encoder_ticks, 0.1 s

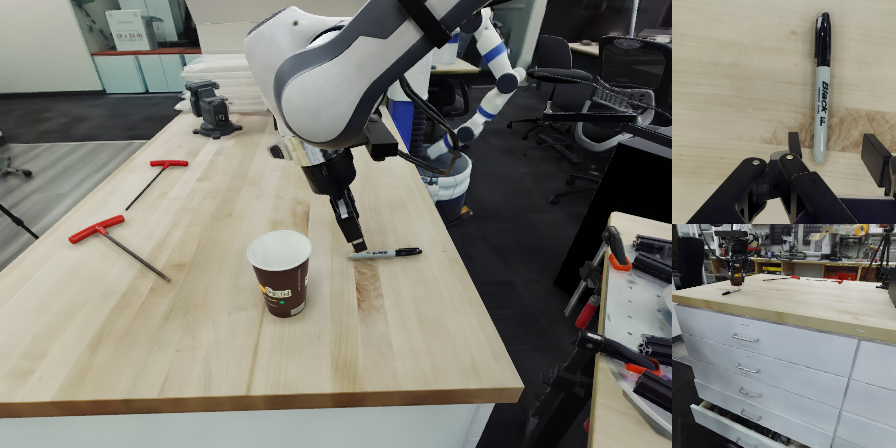R joints 57 37 -38 -104 18 115 -29, 520 202 50, -26 -22 -94, -65 76 0, 50. Camera 270 623 408, 47 -68 -56, -82 -57 -1
2695,2474,1620,861,2251,3360,1716,50

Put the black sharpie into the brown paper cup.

2696,2475,1613,867,2243,3332,1725,50
